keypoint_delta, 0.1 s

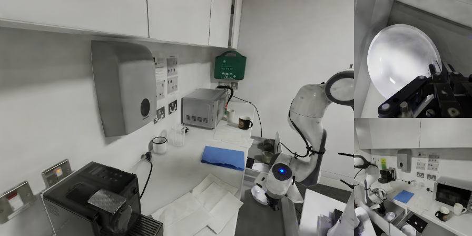R 491 756 697, 21 90 37, -1 38 -92, 7. Camera 601, 0 36 93, 100 1 0

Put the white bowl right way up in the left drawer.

R498505505496488528500508487
